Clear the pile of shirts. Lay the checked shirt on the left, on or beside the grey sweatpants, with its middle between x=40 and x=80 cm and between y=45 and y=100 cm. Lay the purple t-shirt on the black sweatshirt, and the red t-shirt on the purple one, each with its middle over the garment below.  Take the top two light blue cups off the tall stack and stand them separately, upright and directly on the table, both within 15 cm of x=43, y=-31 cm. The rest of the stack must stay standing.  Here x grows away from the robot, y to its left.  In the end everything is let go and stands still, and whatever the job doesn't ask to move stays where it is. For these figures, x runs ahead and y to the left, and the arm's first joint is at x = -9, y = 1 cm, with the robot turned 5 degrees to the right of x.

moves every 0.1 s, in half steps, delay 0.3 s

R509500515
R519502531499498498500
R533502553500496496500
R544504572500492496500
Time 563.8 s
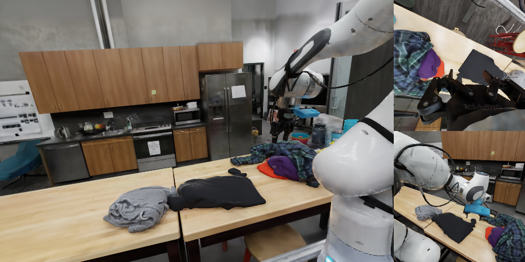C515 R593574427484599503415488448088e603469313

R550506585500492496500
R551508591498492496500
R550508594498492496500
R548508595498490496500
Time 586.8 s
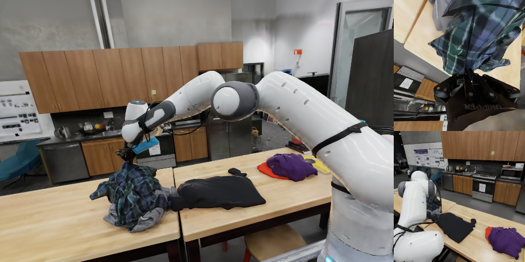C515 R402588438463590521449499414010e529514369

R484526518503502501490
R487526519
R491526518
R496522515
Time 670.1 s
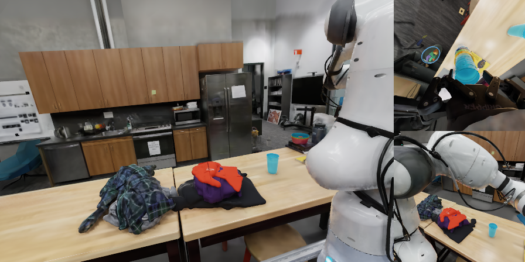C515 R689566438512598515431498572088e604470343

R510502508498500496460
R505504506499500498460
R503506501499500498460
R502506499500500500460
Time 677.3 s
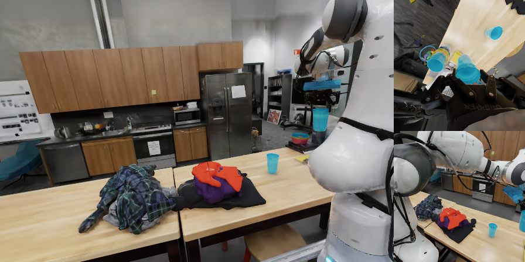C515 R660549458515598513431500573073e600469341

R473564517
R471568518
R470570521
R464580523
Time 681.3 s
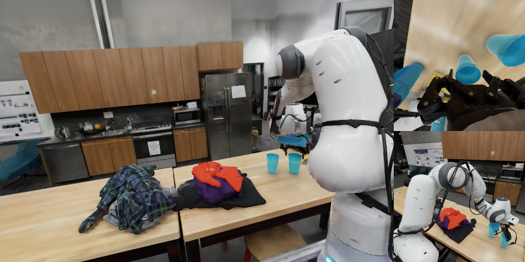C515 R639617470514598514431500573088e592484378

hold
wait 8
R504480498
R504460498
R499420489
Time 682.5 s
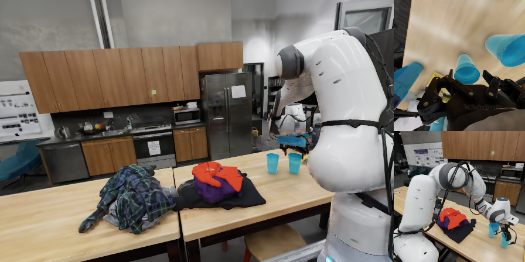C515 R639617471514598514431500573088e592485378

R494384478
R487358449
R482344422
R482384422498498505500
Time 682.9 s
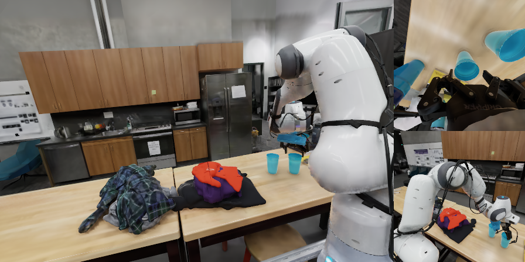C515 R640611473516598515432500573088e592482374

R477398407499498507500
R474406397496498506500
R475418403
R474426415
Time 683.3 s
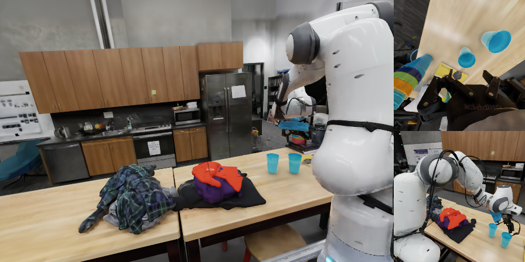C515 R640591467516597515432500573088e594474360

R477450436
R483472453
R488488464
R491496471
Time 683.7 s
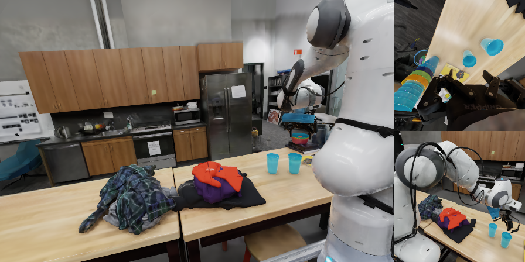C515 R639581459515598515432500573088e597470347

R494498477
R494496478
R493494481
R495492485
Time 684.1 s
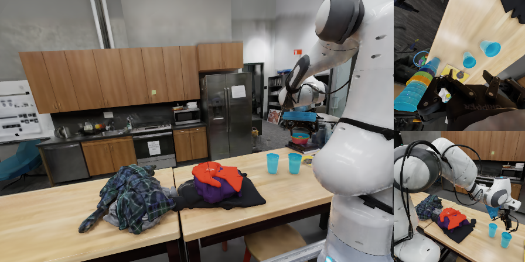C515 R638580456514598514432499573088e599469343

R496494491
R498496496
hold
hold
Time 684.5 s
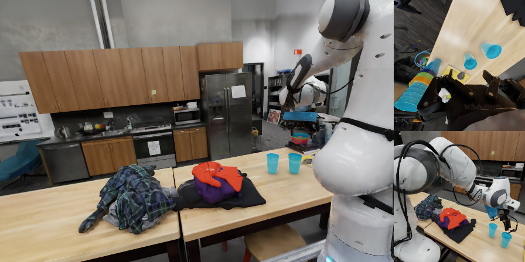C515 R637579454514598514432500573088e599469341

R502504504
R502504504
R502502504
R502502504
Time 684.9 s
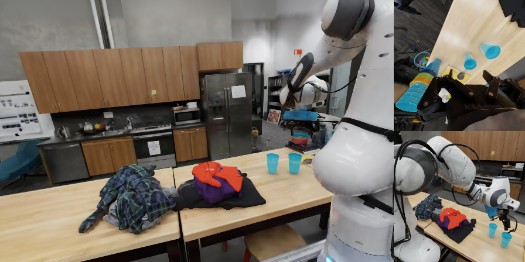C515 R637579454514598514432500573088e599468340

R503502503
R502502504
R502502504
R502502504
R502502504
R502502504
R502500504
R503498505
R503498505
R503498505
hold
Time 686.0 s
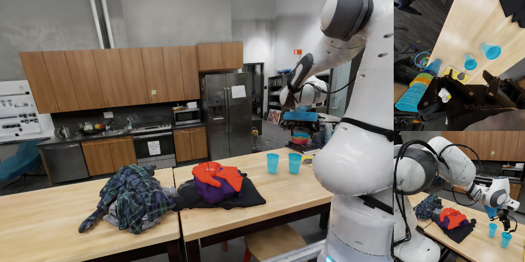C515 R637580454514598513432500573088e599468340

hold
hold
hold
hold
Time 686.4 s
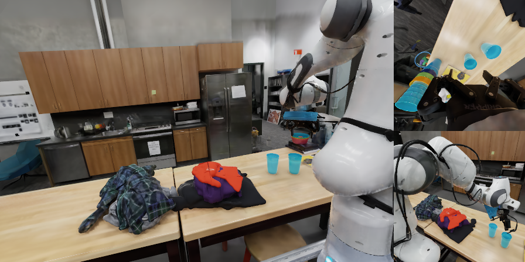C515 R637579454514598513432500573088e599469341

done
